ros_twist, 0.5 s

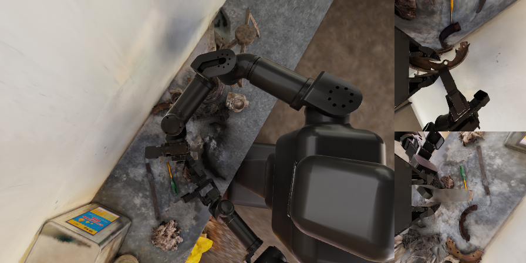R 413 -58 176, -4 10 -99, 20 -97 -11, 39. L 396 -57 155, 63 -77 9, -35 -18 92, 33. Camera 330 -41 1087, 2 -16 -99, -99 -12 0

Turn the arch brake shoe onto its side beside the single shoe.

right_twist: {linear: {x: -0.010, y: -0.003, z: -0.002}, angular: {x: 0.55, y: -0.21, z: -0.35}}
right_gripper: {position: 0.000}
left_twist: {linear: {x: -0.003, y: 0.016, z: -0.004}, angular: {x: 0.56, y: -0.20, z: -0.37}}
left_gripper: {position: 0.000}
